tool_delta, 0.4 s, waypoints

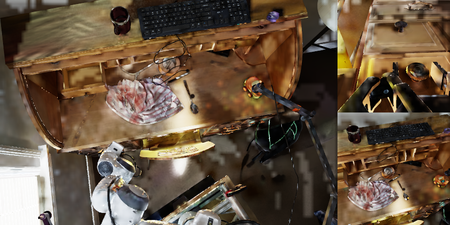R -322 1495 128, -12 93 34, -98 -5 -20, 51. Camera 1385, 0 98 22, 100 0 0

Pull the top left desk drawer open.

R503500499501501500449
